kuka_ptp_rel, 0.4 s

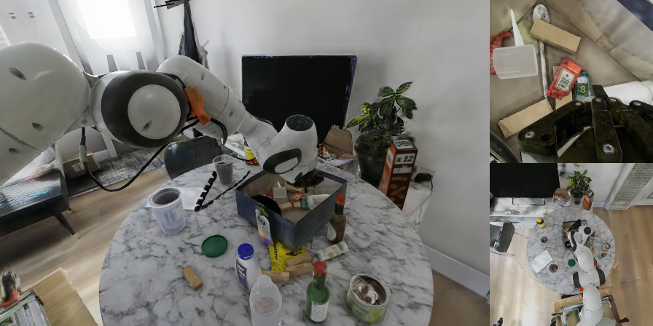R joints -5 63 -4 -70 32 155 116, 827 -112 80, 41 11 -90, 48 -87 12, 0. Camera 158 -406 587, 66 58 -47, 62 -78 -8

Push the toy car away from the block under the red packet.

PTP_REL {A1 0.90, A2 6.86, A3 -1.36, A4 9.87, A5 -0.94, A6 -2.58, A7 3.40}
GRIP(0.0)
